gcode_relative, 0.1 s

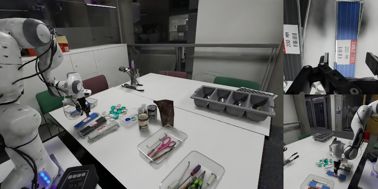R 370 296 65, 0 -1 -100, -25 97 -1, 69. Camera 27 -674 627, 65 64 -41, 68 -73 -7

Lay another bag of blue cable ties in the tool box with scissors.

G91 G1 X0.0 Y0.0 Z0.0 A0.0 B0.0 C0.0 S69.5
